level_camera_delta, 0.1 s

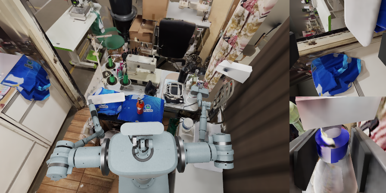R 539 1266 888, 26 35 90, 96 0 -28, 32. L -454 1236 640, -42 35 84, 1 92 -39, 88. Camera 1431, 1 86 51, 100 -1 0

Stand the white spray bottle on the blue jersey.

R497485497501500500468 L500498502500500500501
